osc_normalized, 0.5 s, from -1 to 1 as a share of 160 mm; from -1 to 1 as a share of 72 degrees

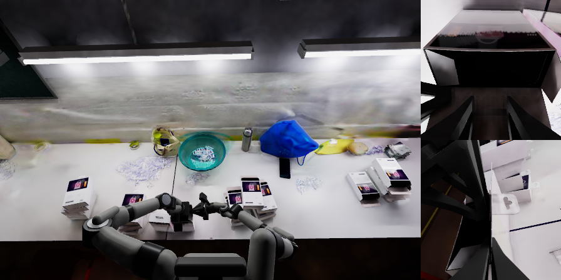R 345 117 173, -9 98 -20, 94 1 -34, 2. L 336 170 194, 18 1 -98, -2 100 1, 31. Camera -90 -18 1289, 65 2 -76, 0 -100 -3

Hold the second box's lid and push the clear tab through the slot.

[-0.004, 0.002, 0.008, 0.002, -0.058, 0.001, 1.00, -0.220, 0.281, 0.010, 0.006, -0.133, 0.002, 0.29]
